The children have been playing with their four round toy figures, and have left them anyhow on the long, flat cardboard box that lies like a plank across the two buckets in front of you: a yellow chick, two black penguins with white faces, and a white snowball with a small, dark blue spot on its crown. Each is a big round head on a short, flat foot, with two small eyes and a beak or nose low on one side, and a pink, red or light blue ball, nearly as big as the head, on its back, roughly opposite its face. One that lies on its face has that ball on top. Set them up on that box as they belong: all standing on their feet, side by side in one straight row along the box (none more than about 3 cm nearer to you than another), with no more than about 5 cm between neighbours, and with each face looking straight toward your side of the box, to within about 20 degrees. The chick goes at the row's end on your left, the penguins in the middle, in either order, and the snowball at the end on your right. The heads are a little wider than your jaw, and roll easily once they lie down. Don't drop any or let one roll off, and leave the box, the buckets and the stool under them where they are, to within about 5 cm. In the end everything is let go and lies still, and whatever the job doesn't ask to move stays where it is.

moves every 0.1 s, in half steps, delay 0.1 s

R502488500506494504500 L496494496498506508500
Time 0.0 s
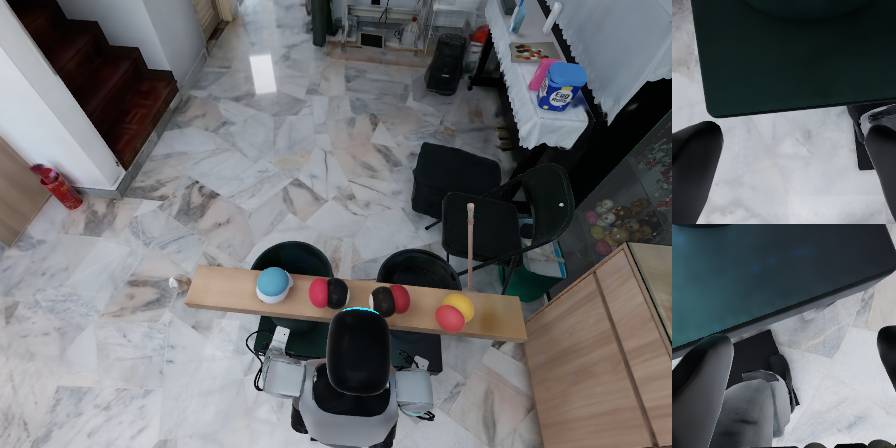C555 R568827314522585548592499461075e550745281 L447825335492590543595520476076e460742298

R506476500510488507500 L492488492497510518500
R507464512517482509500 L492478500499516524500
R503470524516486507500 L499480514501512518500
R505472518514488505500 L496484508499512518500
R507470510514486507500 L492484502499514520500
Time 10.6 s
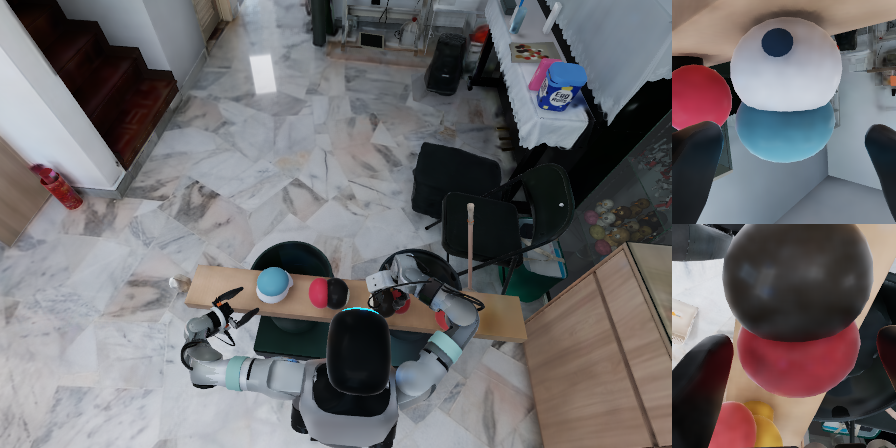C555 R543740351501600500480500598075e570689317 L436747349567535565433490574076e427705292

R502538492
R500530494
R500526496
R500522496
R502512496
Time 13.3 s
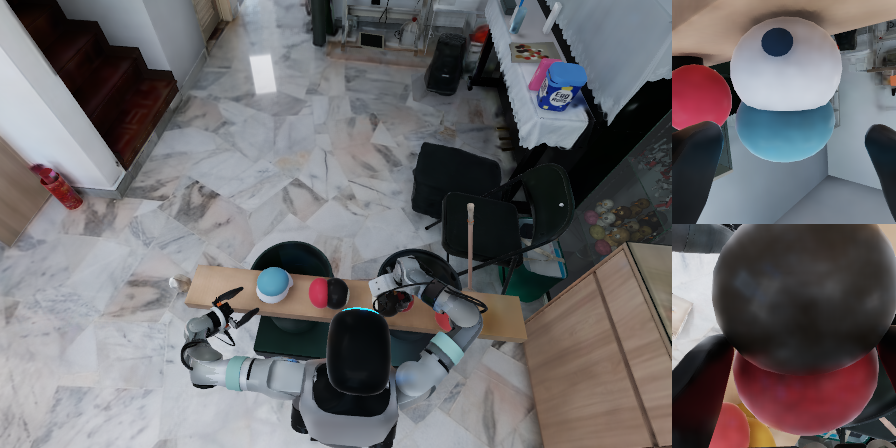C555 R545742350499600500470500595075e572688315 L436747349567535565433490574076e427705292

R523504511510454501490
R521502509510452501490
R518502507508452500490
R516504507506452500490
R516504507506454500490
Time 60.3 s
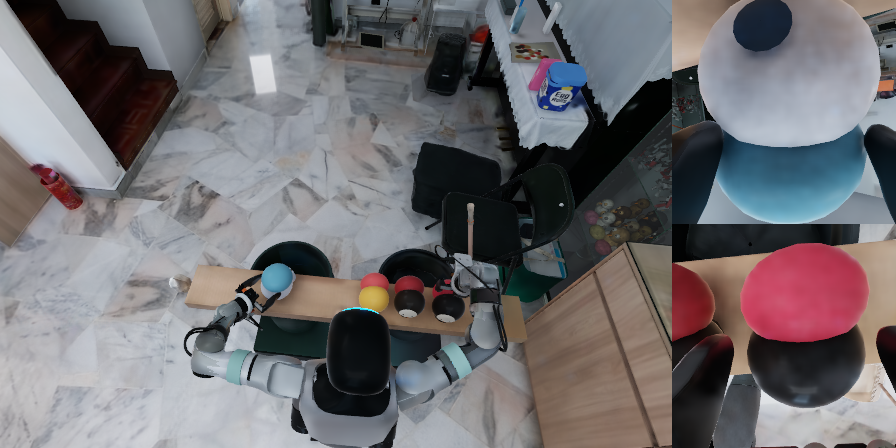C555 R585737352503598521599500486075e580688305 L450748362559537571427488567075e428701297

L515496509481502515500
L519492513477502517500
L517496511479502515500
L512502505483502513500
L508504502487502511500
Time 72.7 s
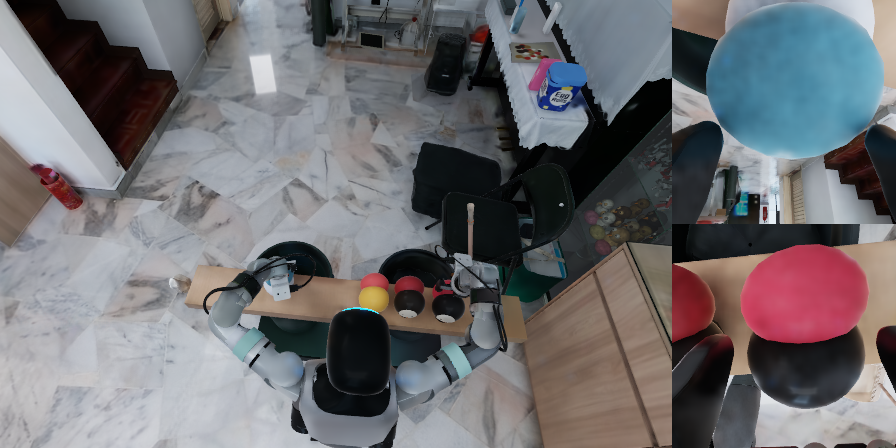C555 R585737352503598521599500486075e580688305 L455739370487589545402496478076e438687314

hold
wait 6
L502500500498494496500
L502500500496488494500
L502502498494478492500
L502502498494470494500
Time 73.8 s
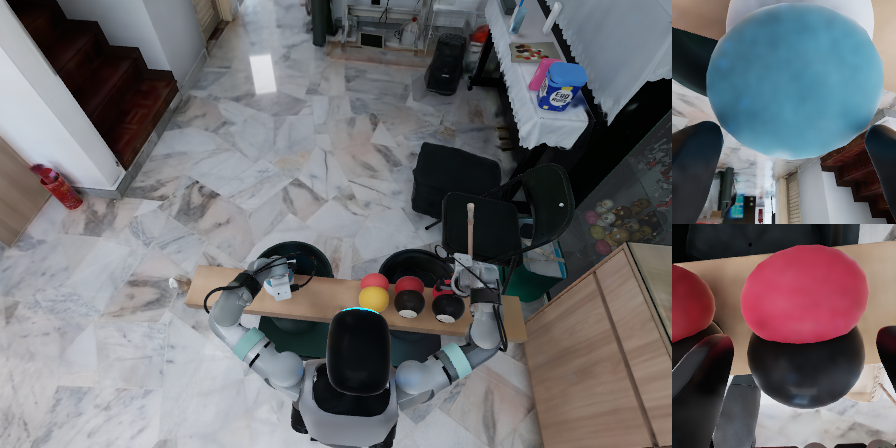C555 R585737352503598521599500486075e580688305 L455739370486589543403497475076e438687315

L502502498494464494500
L502500500494460492500
L502500500494458492500
L502502500494456492500
L500502498494456492500
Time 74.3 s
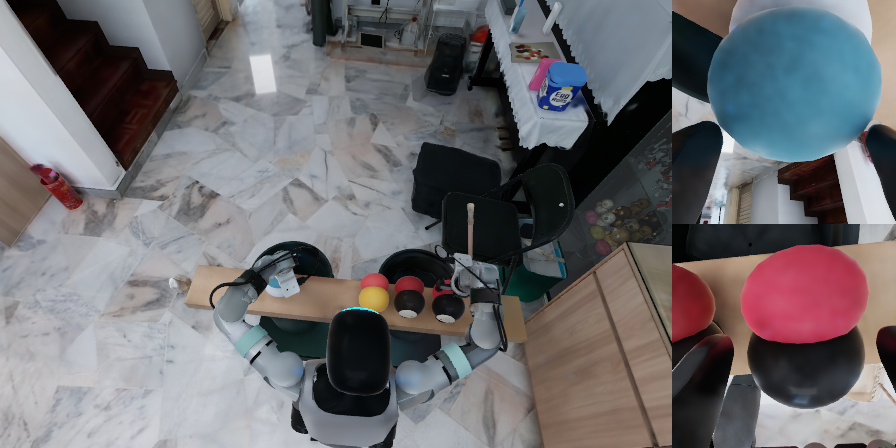C555 R585737352503598521599500486075e580688305 L455739370477591534413496451076e440688317

L500502498493456490500
L500500498493456490500
L500502500493456490500
L500500498496458492500
L500500498498460492500
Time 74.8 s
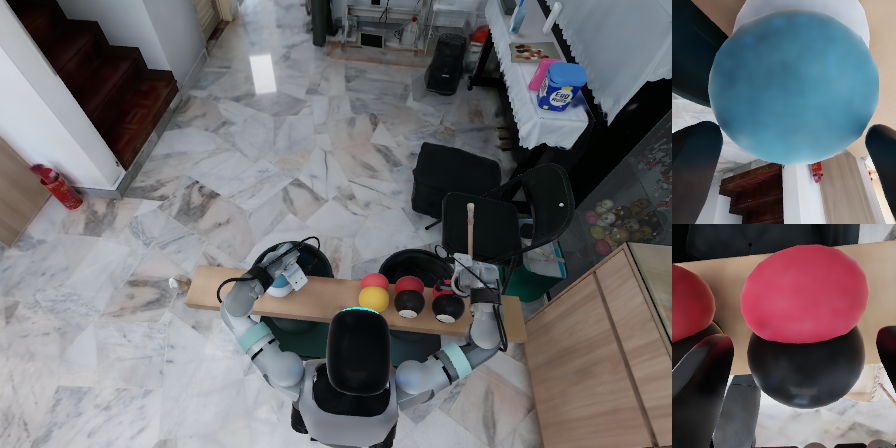C555 R585737352503598521599500486075e580688305 L455739370472593523429497430076e443688320

L500500498498466492500
L500500500498470492500
L500500500498480494500
L500500500500490496500
L500500500500494496500
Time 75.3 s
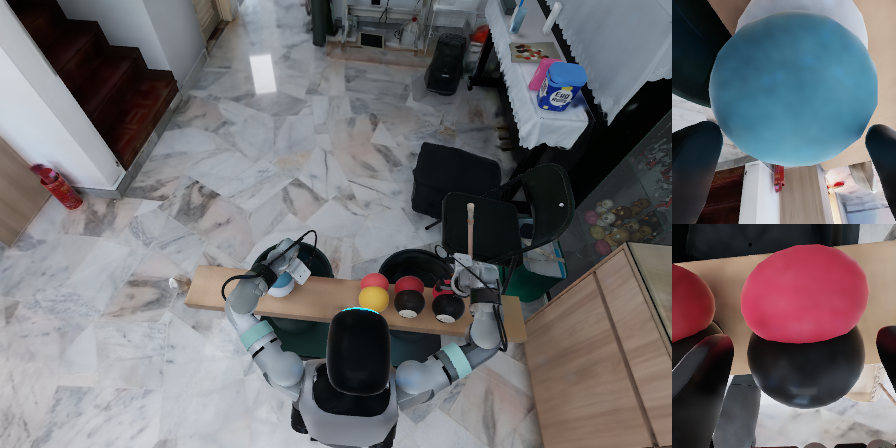C555 R585737352503598521599500486075e580688305 L455739370471594515446497416076e445689322

hold
L500500500500500500500
hold
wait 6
L496500498502496498500
L492500496504494494500
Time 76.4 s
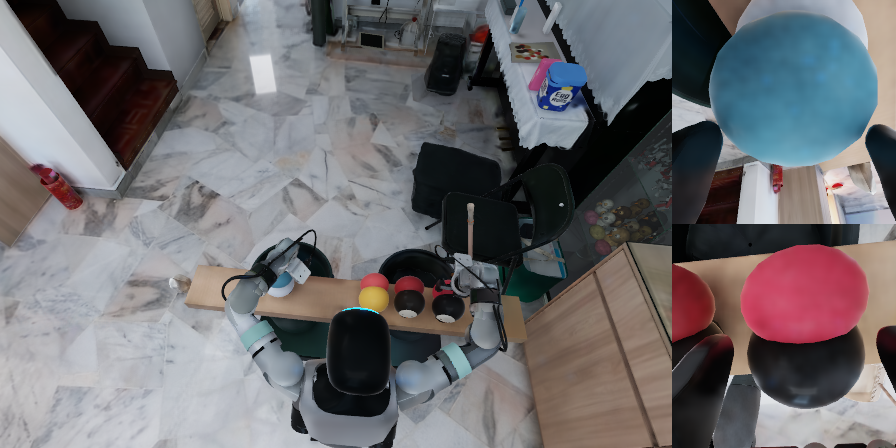C555 R585737352503598521599500486075e580688305 L455739370471595515447497415076e445689322

L492500496504494494500
L492500496504492494500
L494500494504490494500
L494500494502490494500
L496500496500484492500
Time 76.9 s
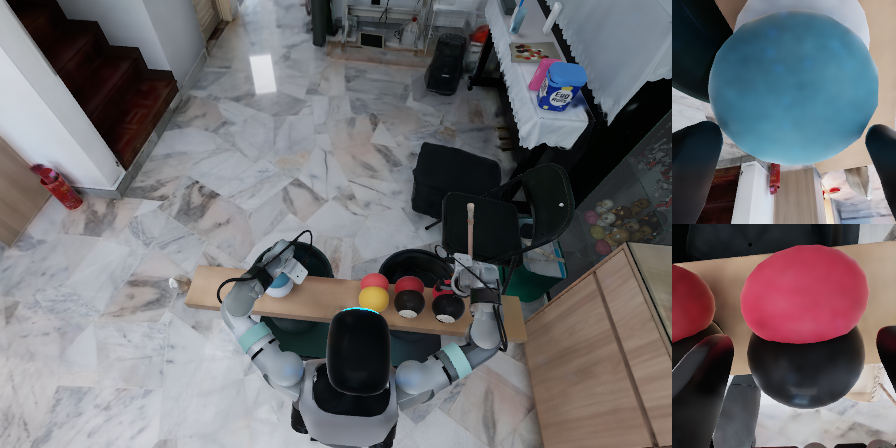C555 R585737352503598521599500486075e580688305 L453739370474595517450502413076e443689321

L498500496498476492500e506490504
L500500496497466488500e510490505
L498502496495460488500
L496502498495456486500
L500500498495456486500
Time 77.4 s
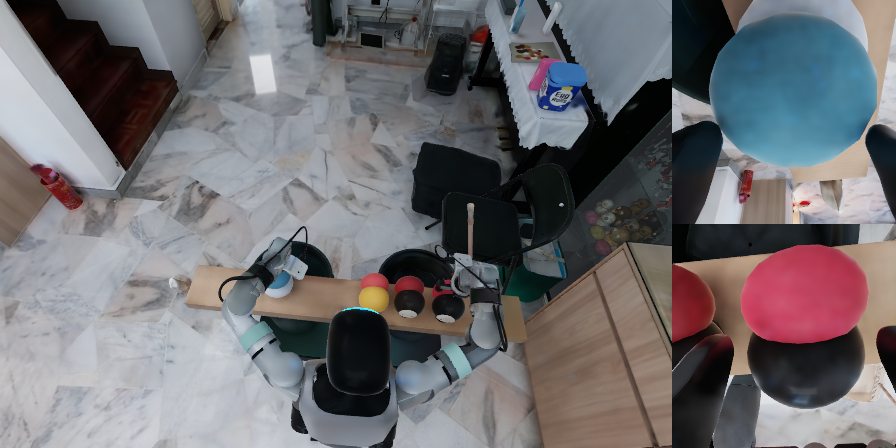C555 R585737352503598521599500486075e580688305 L452739369476597511467503406076e444688321

L502500498497456486500
L502500500499456486500
L502498500499456484500
L502498500501456484500
L502498500501460486500
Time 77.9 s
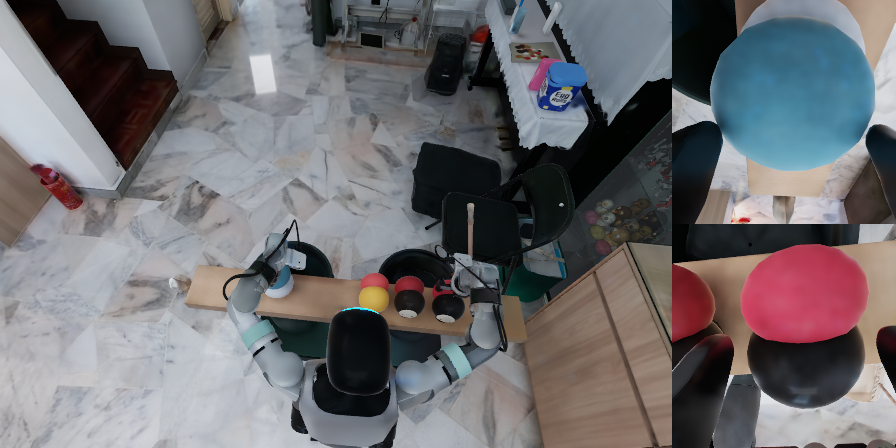C555 R585737352503598521599500486075e580688305 L452739369482598503494502400076e446688323

L502498500501464488500
L502498502501472490500
L502498500502476492500e506490502
L502498502502486494500e506488500
L500498500502492498500
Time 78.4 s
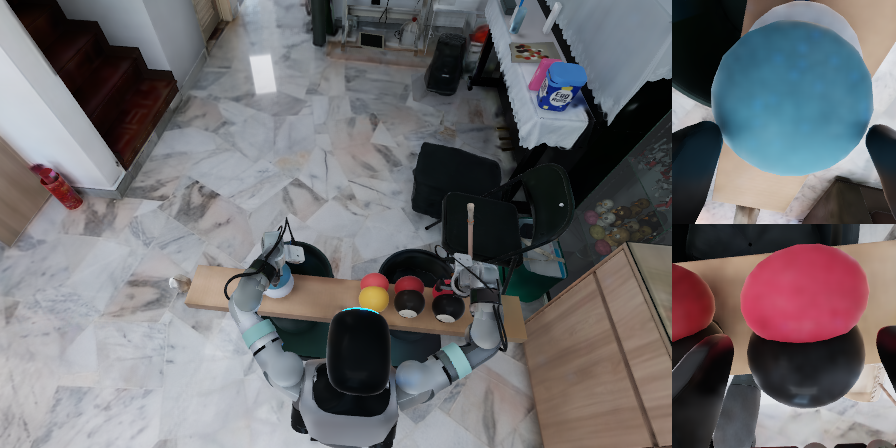C555 R585737352503598521599500486075e580688305 L453739369489599501518502402076e447689324

hold
hold
L500500500500500500500
hold
hold
hold
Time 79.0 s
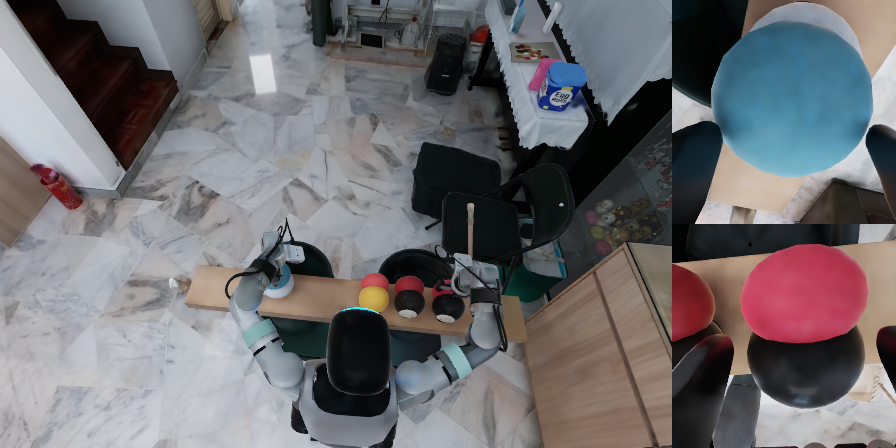C555 R585737352503598521599500486075e580688305 L453739369489599501519503402076e448687324

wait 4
L498500496
L498500494
L497500490
L497500490
L496498492
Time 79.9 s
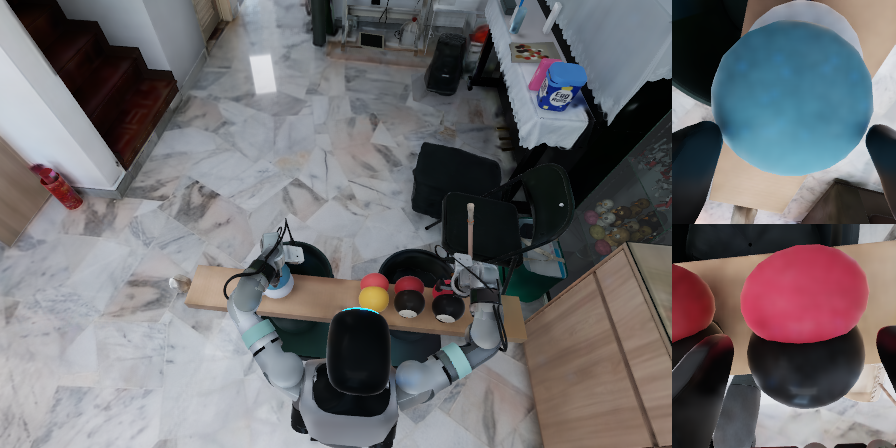C555 R585737352503598521599500486075e580688305 L452739368489599502519504402076e447687323

L498496492
L498494492
L500494494
L500490496
L500488498
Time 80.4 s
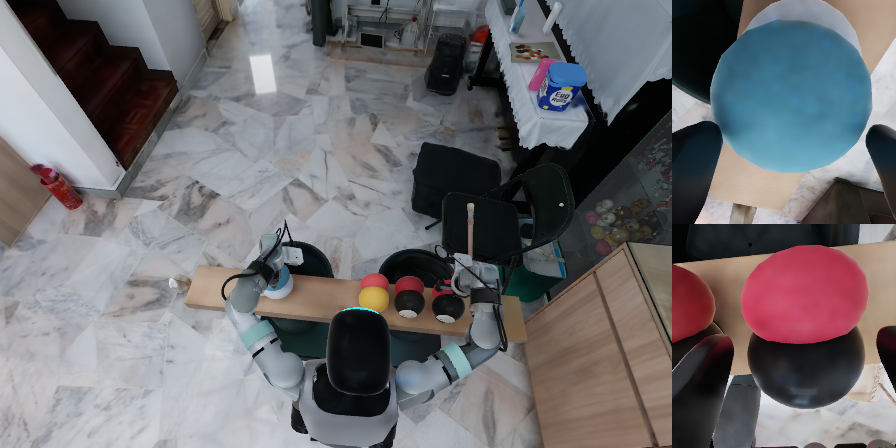C555 R585737352503598521599500486075e580688305 L452739367489599502518504402076e446687322

L502490498
L500492500e504488500
L500492502e504488500
L500494502
L500494504
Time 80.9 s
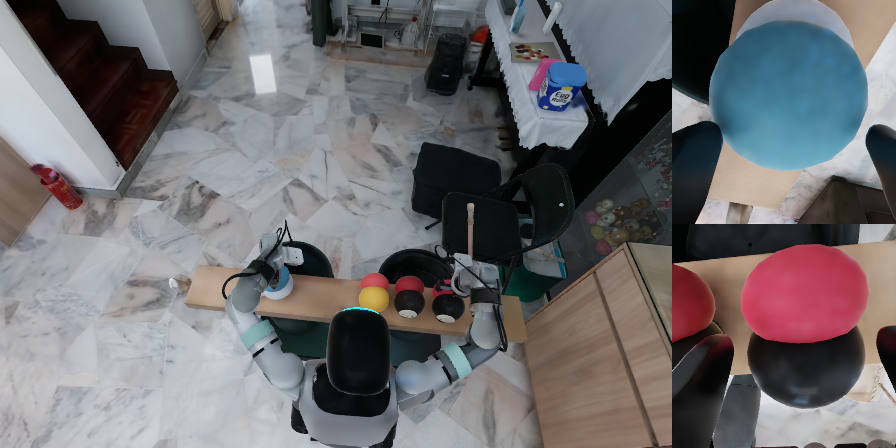C555 R585737352503598521599500486075e580688305 L452739366489599500518502402076e446686322

L500494502
L500494504
L500494504
L500496502
hold
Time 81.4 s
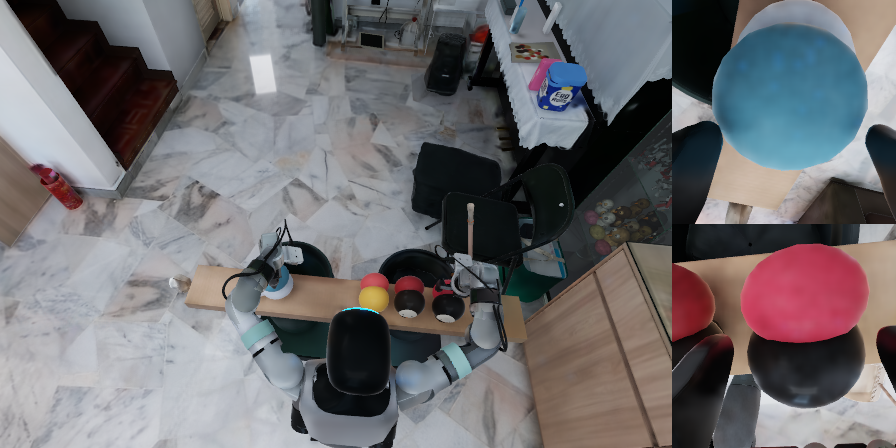C555 R585737352503598521599500486075e580688305 L452738367490599500519503402076e446685322

hold
hold
L500484500
L500466500
L488470499502504496500
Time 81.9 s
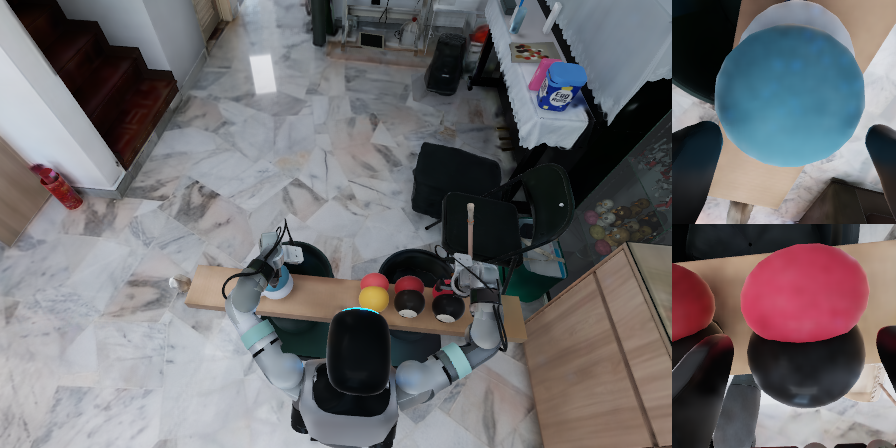C555 R585737352503598521599500486075e580688305 L452737367490599501519503402076e446685322

L474486495504506492500
L468502496505508488500
L472510498505508486500
L478514499505508486500
L478514499505508486500
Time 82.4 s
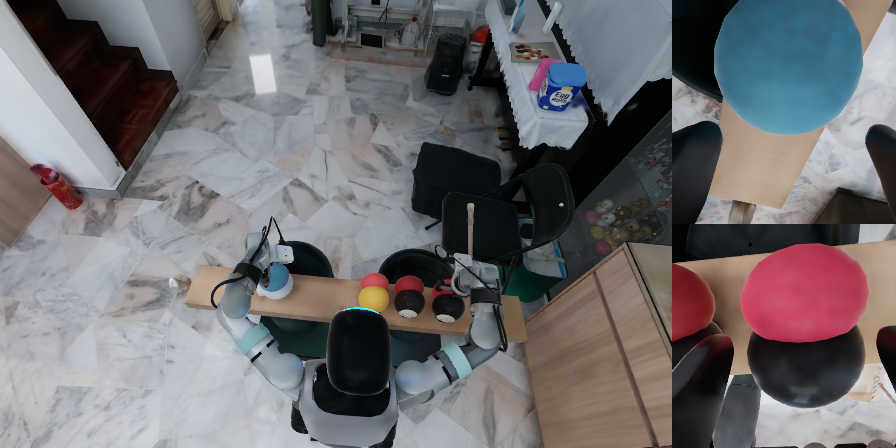C555 R585737352503598521599500486075e580688305 L446734365497600503517504401076e442684318

L478514499505506486500
L478518497509506483500
L480520497511504481500
L482520495513504479500
L488518497513504479500
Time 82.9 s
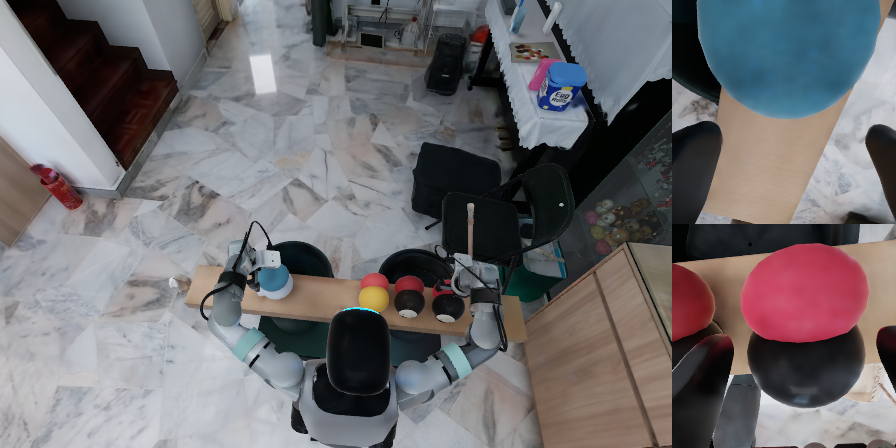C555 R585737352503598521599500486075e580688305 L440739364509599508514507401076e437687313

L488516495515502481500
L490516493517502485500
L491516488517502487500
L495514488515502489500
L495514490513502489500
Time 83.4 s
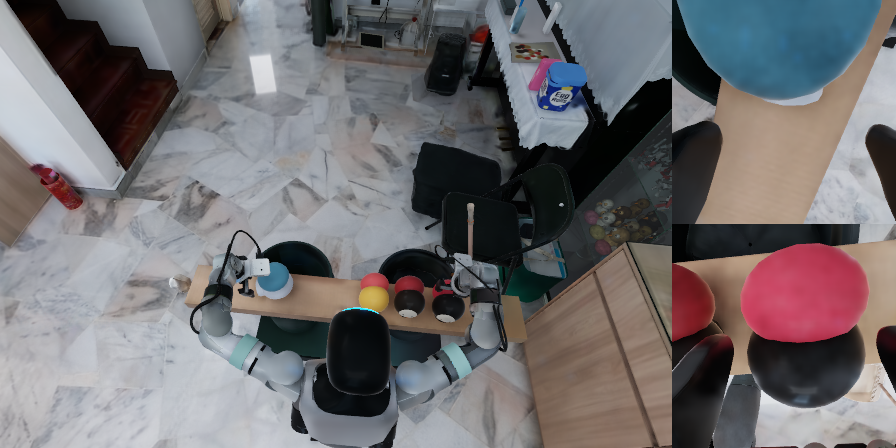C555 R585737352503598521599500486075e580688305 L436742362519596519515516403076e433689307

L500510494508504492500
L498510494510502493492
L496510492512500493492
L495512488512500493500
L497512490510502493500
